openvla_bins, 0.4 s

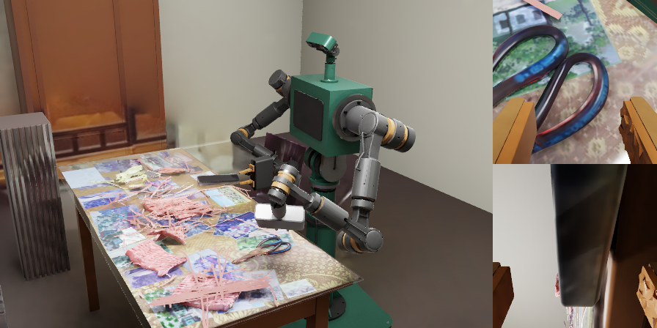R -19 60 2227, -85 20 -49, 1 93 36, 41. L 111 199 1589, 11 41 91, 99 5 -15, 27. Camera 832, 0 -94 -34

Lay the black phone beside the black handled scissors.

123 129 126 128 128 128 143 128 128 128 128 128 128 95
